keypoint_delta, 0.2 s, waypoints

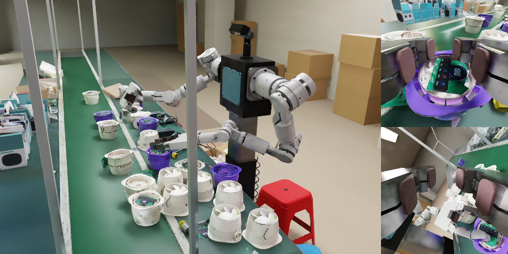R -299 547 1851, 34 0 -94, -48 86 -17, 48. L -210 774 1834, -85 29 45, 47 0 88, 44. Camera 908, 0 34 94, 100 0 0

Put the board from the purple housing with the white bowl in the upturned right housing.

R501500500497504499501496501 L500508501500506495504504503
